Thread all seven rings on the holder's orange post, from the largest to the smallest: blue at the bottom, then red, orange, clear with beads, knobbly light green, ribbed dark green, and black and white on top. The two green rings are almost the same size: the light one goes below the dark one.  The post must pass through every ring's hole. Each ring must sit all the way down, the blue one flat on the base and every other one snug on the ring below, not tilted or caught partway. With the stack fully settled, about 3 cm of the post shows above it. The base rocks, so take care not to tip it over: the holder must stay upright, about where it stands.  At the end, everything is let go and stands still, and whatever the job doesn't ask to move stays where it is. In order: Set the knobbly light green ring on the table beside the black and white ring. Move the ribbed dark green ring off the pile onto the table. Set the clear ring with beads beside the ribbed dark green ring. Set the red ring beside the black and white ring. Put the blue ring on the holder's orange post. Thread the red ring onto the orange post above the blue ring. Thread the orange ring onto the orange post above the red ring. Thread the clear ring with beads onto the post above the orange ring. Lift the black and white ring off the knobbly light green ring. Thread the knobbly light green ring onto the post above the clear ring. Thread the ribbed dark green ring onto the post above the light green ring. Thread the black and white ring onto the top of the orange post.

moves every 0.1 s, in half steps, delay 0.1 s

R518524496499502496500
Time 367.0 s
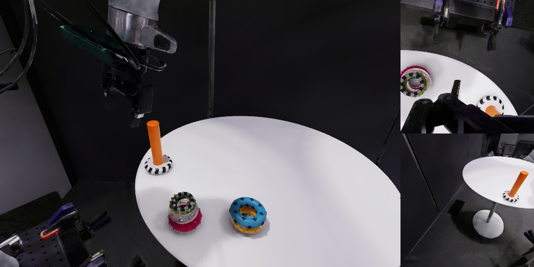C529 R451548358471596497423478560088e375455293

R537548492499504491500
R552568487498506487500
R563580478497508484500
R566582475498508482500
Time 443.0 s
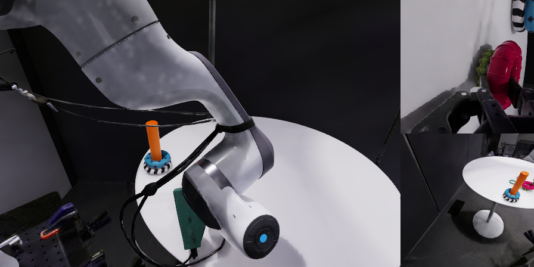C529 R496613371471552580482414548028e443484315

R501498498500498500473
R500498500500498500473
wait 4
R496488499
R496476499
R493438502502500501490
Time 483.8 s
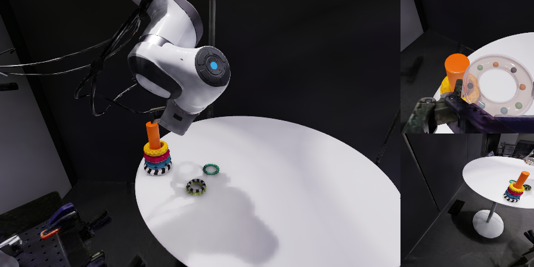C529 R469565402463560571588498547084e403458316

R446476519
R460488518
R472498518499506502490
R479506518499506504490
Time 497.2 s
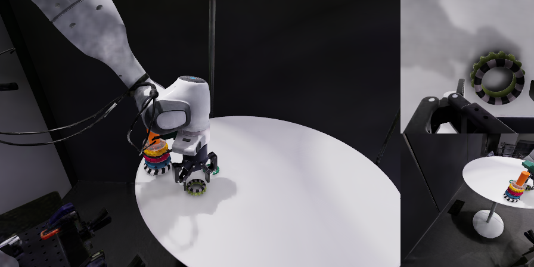C529 R493617377498600499589502545079e417472339

R503502503500500500460
R501500503500500500460
R499498502500500500460
R500498500500500500460
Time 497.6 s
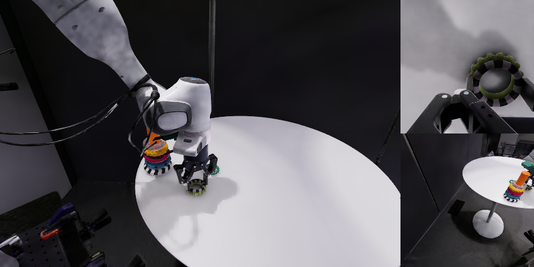C529 R494618377498600499589502545060e418473340

R498500499500500500460
R498500499500500500460
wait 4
R498488499
R498476499
R499460474
R498444451
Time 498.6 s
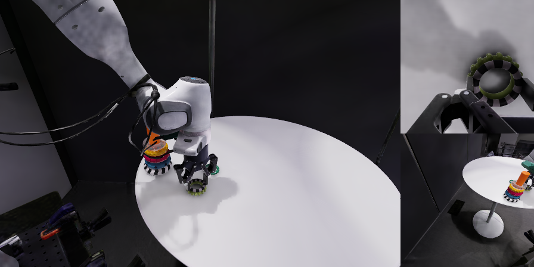C529 R494617378498600499589502545060e417472339

R497448420
R490456397
R483468398
R480488408
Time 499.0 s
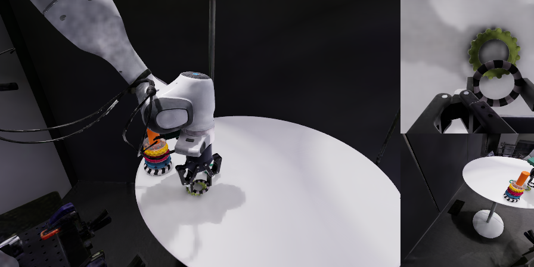C529 R497613367499600500590500544060e416469335

R478502424
R480510438
R485512448
R487508459
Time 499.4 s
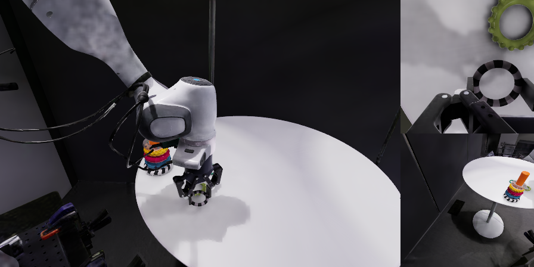C529 R495614358498600499589502545060e417468331

R490510473
R491512484
R493516491
R494520494
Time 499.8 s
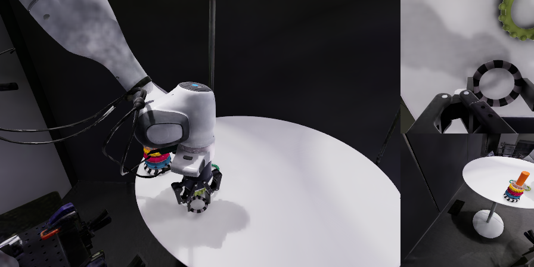C529 R495616355498600499589502545060e417468331

R493520495
R493520495
R495516496
R497512497
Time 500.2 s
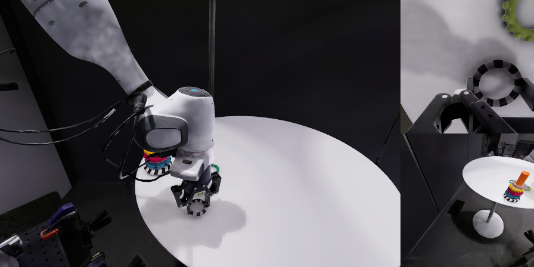C529 R494619355498600499589502545060e418469332

R497506497501500498515
R497502497501500498515
R497500497501500498515
R497500497501500498508
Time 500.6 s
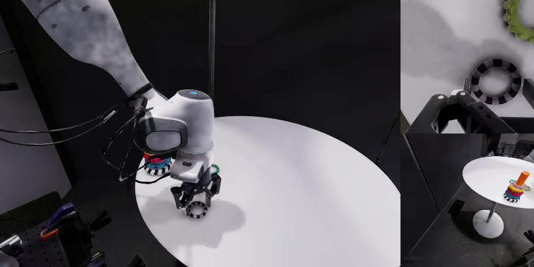C529 R495620355498600499589502545074e419470333

R495500496
R495500496
R495500496
R496498499
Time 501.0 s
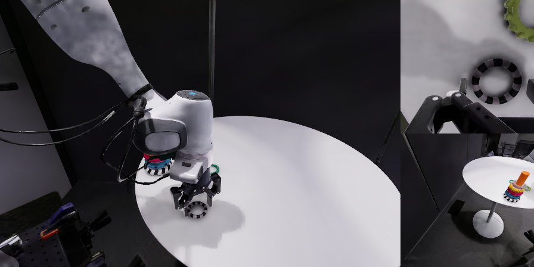C529 R494620355499600499589501545074e419470333

hold
R498496499
R498496499
R498496499
R497496501
R497496501
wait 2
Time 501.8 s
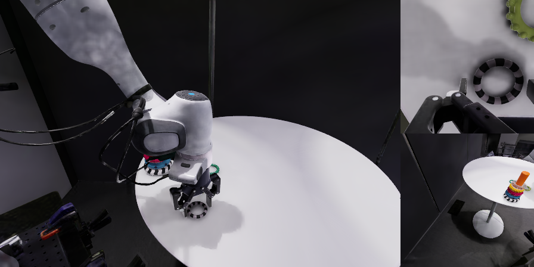C529 R494620355499600499589501545074e419470332

hold
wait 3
R500482500
R500464500
R499452525
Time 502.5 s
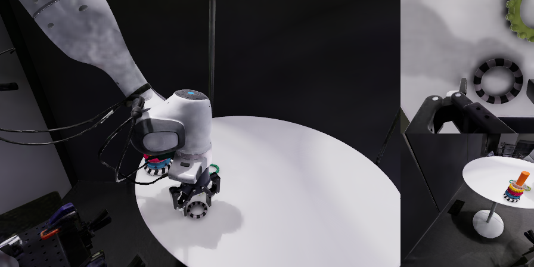C529 R494618355500600500589500545074e417469332

R494444547
R492456542
R493472557495502502515
R498486559493502502515
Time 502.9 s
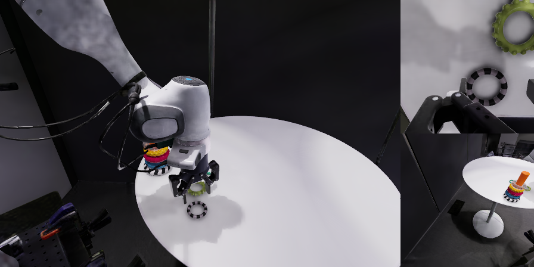C529 R493612362500600503589499546077e414466330

R502496560492502504512
R505500546492502504500
R510512538490504503500
R513524530491504501500
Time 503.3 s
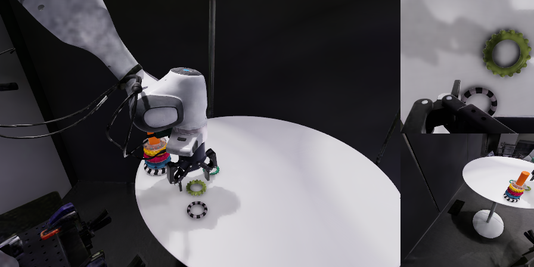C529 R492610370500600503589499546088e413466332

R511530527491504501500
R511532527491502501500
R512528526491502501500
R514526526493504502500
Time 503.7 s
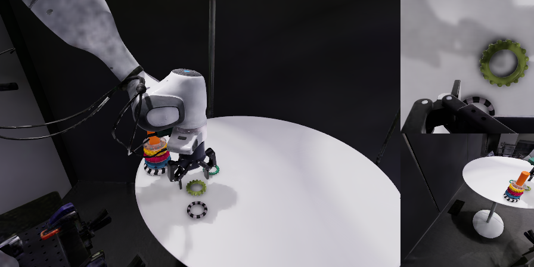C529 R491612373499600502588500547088e414468334

R514524526494504500500
R512524526494504500500
R511522523494504500500
R512520519494504500500
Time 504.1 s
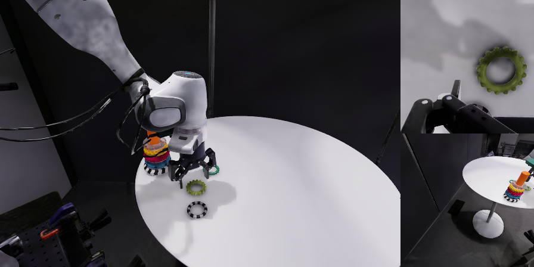C529 R491614376499600502588500547088e414469336

R514516515496504501500
R513514511496504501500
R514514509496504501500
R512514508496504501500
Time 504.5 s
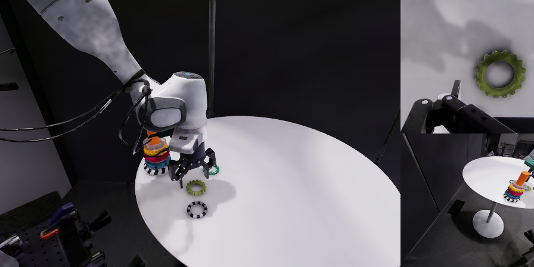C529 R491614376499600501588500547088e415470337

R512514508496504501500
R510512508
R506510506
R503504503
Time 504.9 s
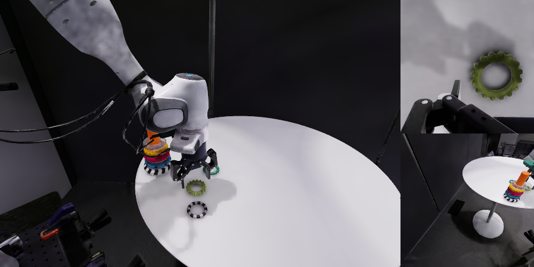C529 R493616378499600501589500545088e416471338

hold
R500496494
R500494494
R498496493
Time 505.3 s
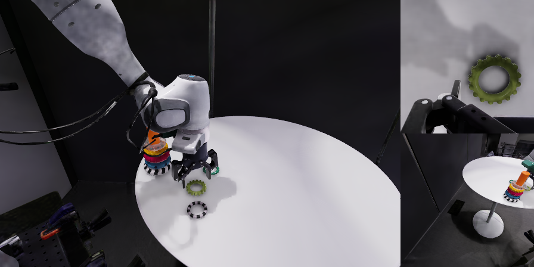C529 R493616378499600500589501545088e416472340

R498496495
R497496497
R496496499
R496496499
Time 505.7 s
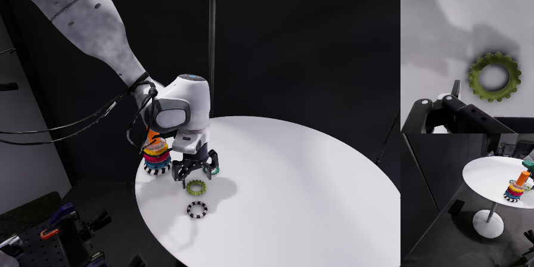C529 R493616378499600499589501545088e416472340

R496496499
R496496499
R496496499
R498508499
R498520499
R498528499
R500534500
R501534503
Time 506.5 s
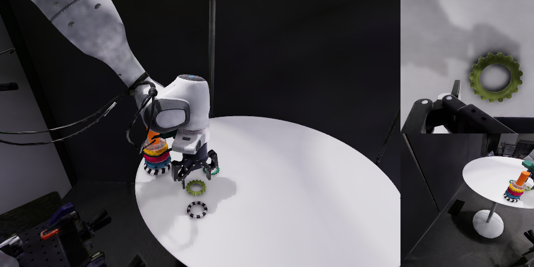C529 R493617377499600499589502545088e416472340

R503532503
R506526506
R507522509
R509518512
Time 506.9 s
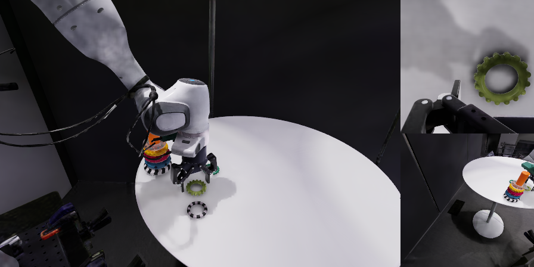C529 R492619376498600498589503545088e417473341

R509518512
R509518512
R509518512
R507516509
R506512506
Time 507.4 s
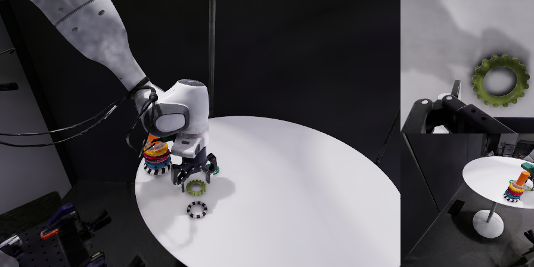C529 R492620377499600499589502545088e417473341

R508506503503498499460
R508500501501498498460
R506496502500500500460
R503496503500500500460
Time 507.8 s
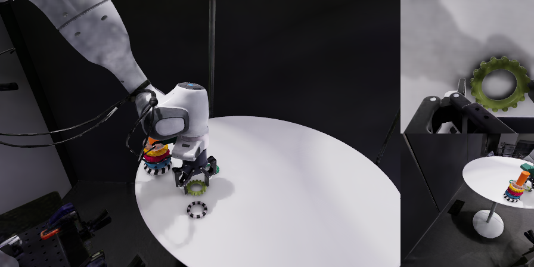C529 R493621377500600499589501545068e418474342

R499498502500500500460
R498500499499500502460
R498500499499500502460
R498500499499500502460
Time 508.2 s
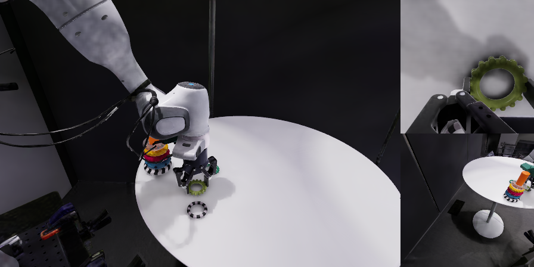C529 R493621378500600500589500545067e418474342

hold
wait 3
R498486499
R498474499
R493434502
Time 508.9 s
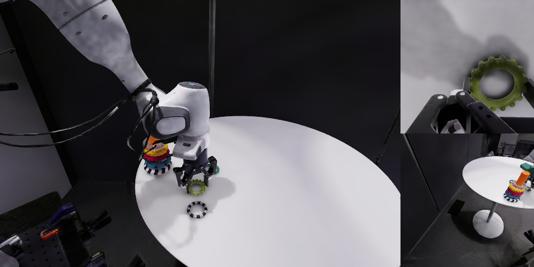C529 R493621378499600499589501545067e418473341

R487396502
R474360508
R460338511
R440332519
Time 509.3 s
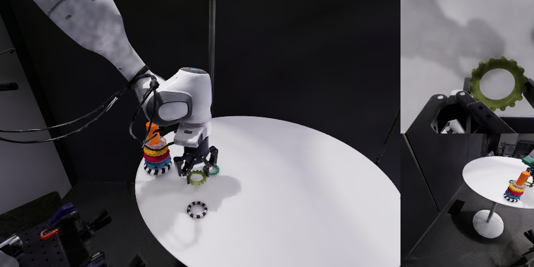C529 R493606381498600500589502546067e412468336

R427338521
R415352523501504498490
R407362524
R399378532
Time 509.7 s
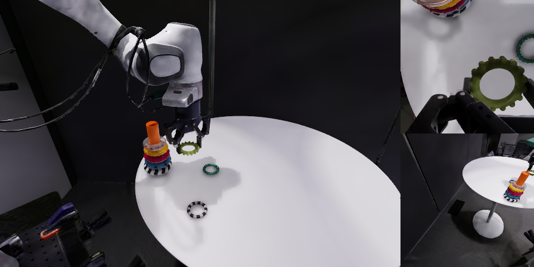C529 R485583388498600501588501547067e402460325

R393388538
R395418543
R400442541
R413464535
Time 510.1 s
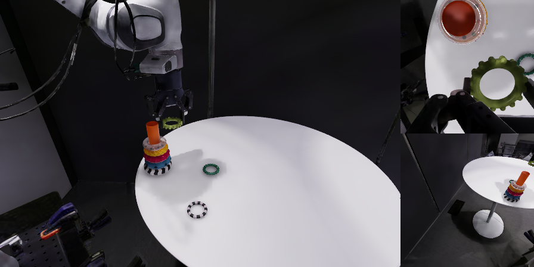C529 R473568396498600502588501547067e395456317

R435482521
R448502513
R457516508
R461522507
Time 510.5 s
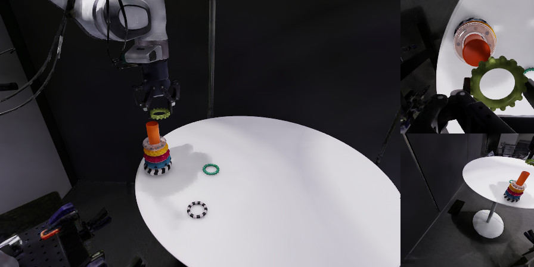C529 R463565402497600501588502547067e392456315

R466522507
R473522510499504496490
R478520509500504494490
R482520508502504494490
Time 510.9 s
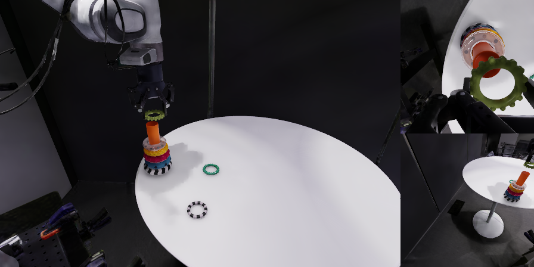C529 R459567404496600500588503547067e392456316

R483520511502504494490
R483520511502504494490
R485520512502504494490
R488518509502504494490
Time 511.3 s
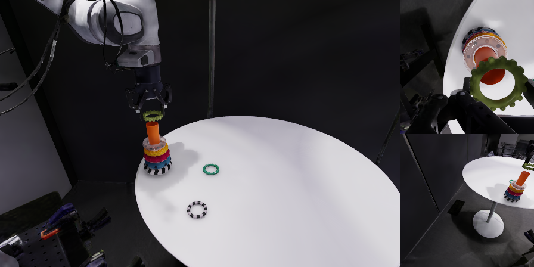C529 R457568405497600500588503547067e391456316

R492516506502504494490
R493514502502504494490
R493512502502504494490
R493510502502504494490
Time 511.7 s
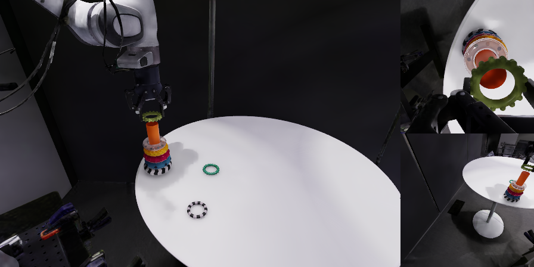C529 R457569405497600500588503547067e392456317

R495510502502504494490
R496508499
R497504497
R499500496
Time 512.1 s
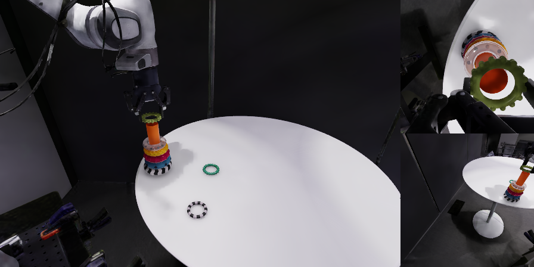C529 R456570406499600501589501546067e391456317

R502496494
R502494494
R501494496
R499496497
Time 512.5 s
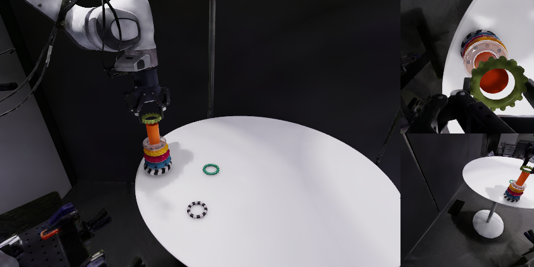C529 R456570406499600501589500545067e391456317

hold
hold
hold
hold
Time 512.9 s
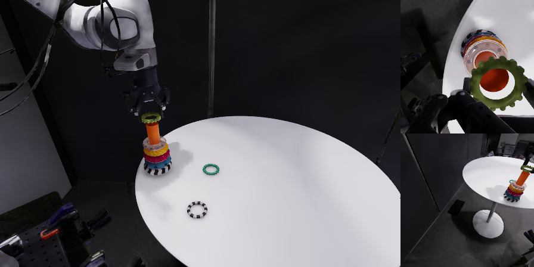C529 R456570406499600501589500545067e391455316

hold
R501504498
R499510496
R499514497
R501518498
R502518501
R503520503
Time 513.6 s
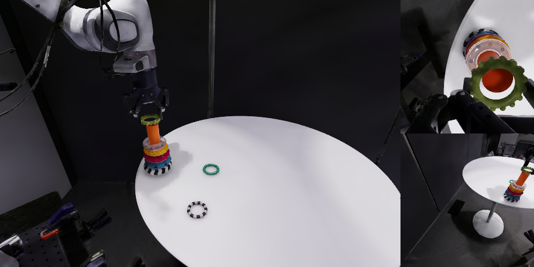C529 R455572405499600501589500545067e391456316

R505520504
R506520506
R506526506
R506534506
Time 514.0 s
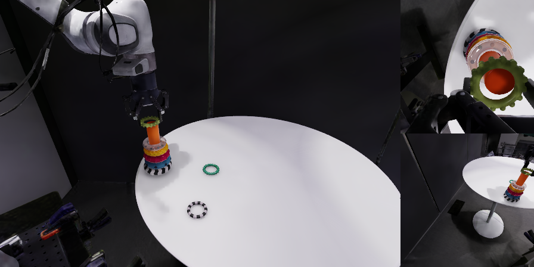C529 R455573404499600501589500545067e391456317

R507548509
R506556508
R504556506
R504552508
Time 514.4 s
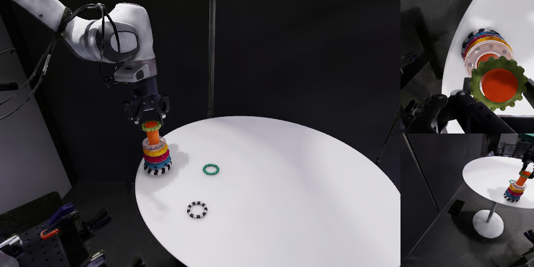C529 R455579404500600501589499545067e392456319

R503544510
R503536510
R501532509
R501530509
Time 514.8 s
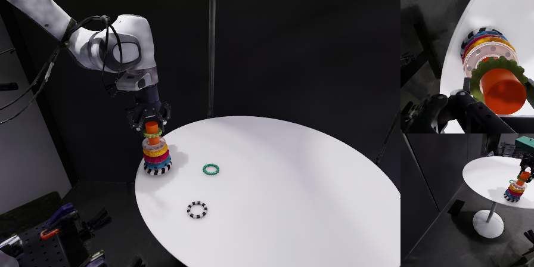C529 R456584404501600500589499546067e393457322

R499526508
R499526508
R499528508
R499524508
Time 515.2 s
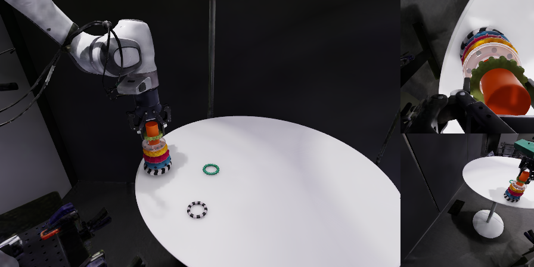C529 R456586404501600500589499545067e394457323

R499518508502500505515
R499514508502500505515
R499512508502500505515
R499510508501500504509
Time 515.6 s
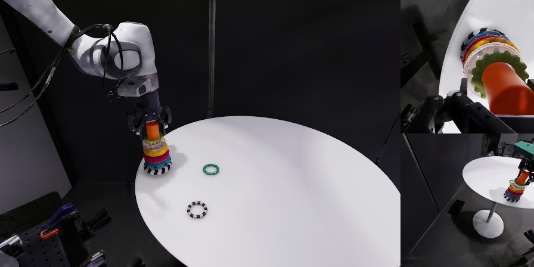C529 R456587404501600500589499545081e394458324

R499510508
R501508509
R504506508
R506502508
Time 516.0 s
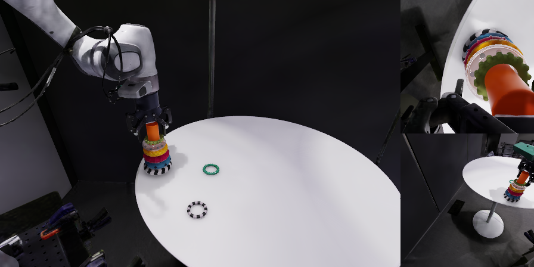C529 R455588405499600500589501545082e395458325

R506498508
R504498506
R503498503
hold
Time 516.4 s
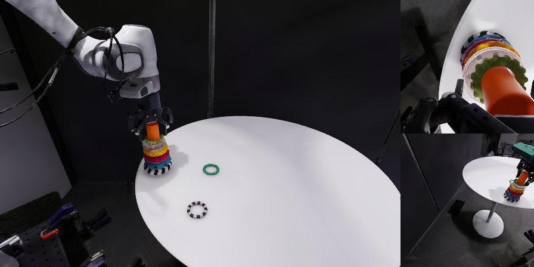C529 R456588406499600501589500545082e395458326

hold
hold
hold
hold
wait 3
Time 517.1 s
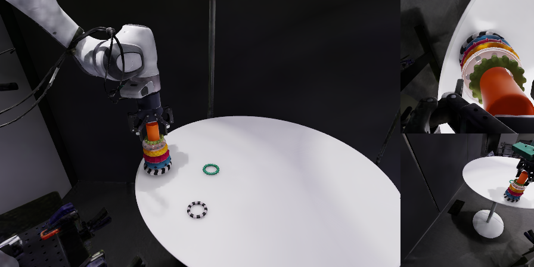C529 R456588406499600501589500545082e395458326

hold
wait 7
R498468499
R499438497
R503396499
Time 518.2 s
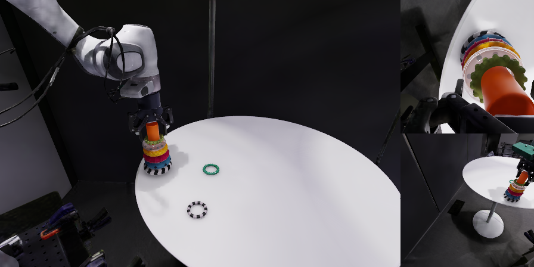C529 R456587406498600500589502545082e394458324

R504364495
R517348489
R529346485
R556398480
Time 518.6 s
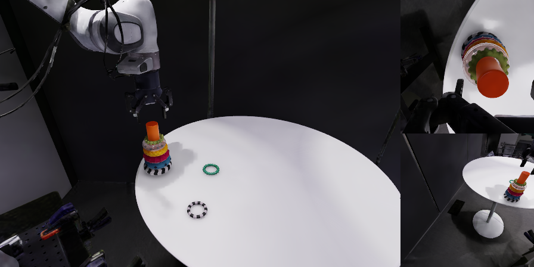C529 R457566406497600501589502545082e392456318

R578452477
R583496476
R583538481494498498500
R581562488494498498500
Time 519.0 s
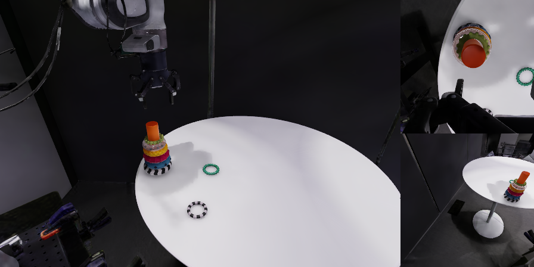C529 R466559403498600502589501545082e392456316

R580574497
R579582505
R578586507
R576586506
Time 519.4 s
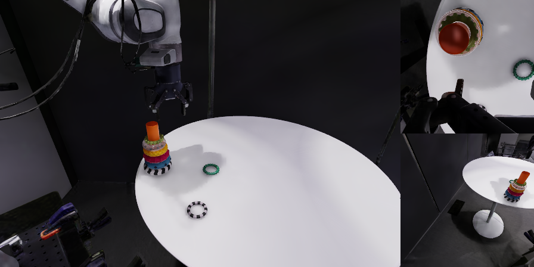C529 R475568400497600500589503545082e397458322

R576586508
R576584508
R576584508
R576586508
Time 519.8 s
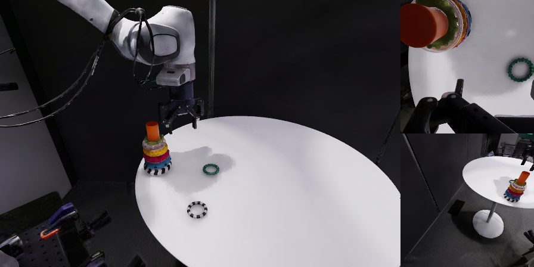C529 R484582400496600500589503545082e404463331

R576586508
R576586508500500494500
R575586510500500494500
R574586514500498494500
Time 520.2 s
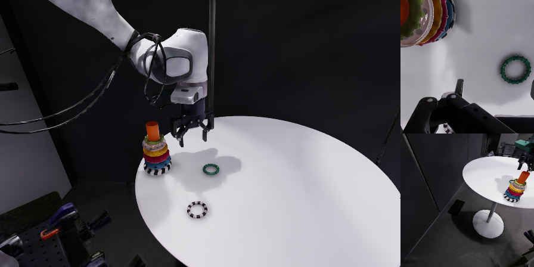C529 R493594399497600500589503545082e411469339

R569582514
R557562514
R548556515
R541546517
